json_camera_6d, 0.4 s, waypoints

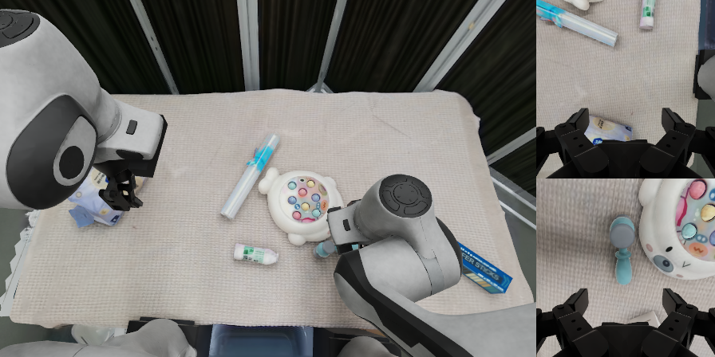R 217 144 705, 8 37 93, -17 -91 38, 85. L -236 4 546, -1 41 91, -10 91 -40, 85. Camera 827, 2 -39 -92
{"right": {"position": [0.217, 0.144, 0.705], "rotation": [-0.982, 0.191, 0.011, -0.172, -0.909, 0.379], "gripper": 0.085}, "left": {"position": [-0.236, 0.004, 0.546], "rotation": [0.995, 0.091, -0.030, -0.096, 0.910, -0.404], "gripper": 0.085}}

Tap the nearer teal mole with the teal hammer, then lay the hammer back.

{"right": {"position": [0.218, 0.146, 0.703], "rotation": [-0.982, 0.191, 0.013, -0.172, -0.910, 0.378], "gripper": 0.084}, "left": {"position": [-0.236, 0.004, 0.546], "rotation": [0.995, 0.091, -0.030, -0.096, 0.910, -0.405], "gripper": 0.085}}
